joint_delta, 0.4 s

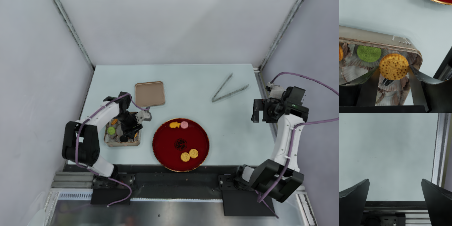R joints -28 69 67 -57 -15 -23, 254 -399 201, 56 0 -83, 1 -100 0, 85. L joints -12 90 59 -58 20 59, 235 230 69, -6 -34 -94, -94 -31 17, 47. Camera -169 6 959, 51 3 -86, 2 -100 -2

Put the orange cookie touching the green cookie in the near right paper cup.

L504507483518527505489
